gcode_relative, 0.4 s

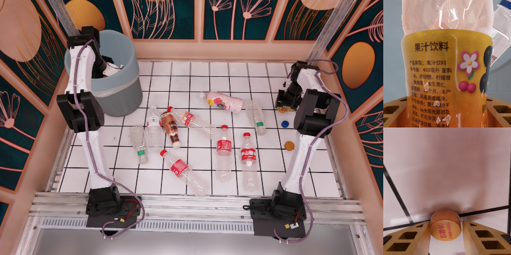R 446 -398 17, 1 0 -100, -22 -98 0, 29. L 507 393 150, 28 7 -96, -93 26 -25, 55. Camera -154 1 903, 48 2 -87, 3 -100 -1

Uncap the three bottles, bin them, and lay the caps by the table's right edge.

T1 G91 G1 X0.5 Y0.4 Z0.5 A-0.1 B-0.1 C0.1 S25.8
T2 G91 G1 X-0.5 Y-0.3 Z-0.3 A0.0 B0.0 C-0.3 S52.2
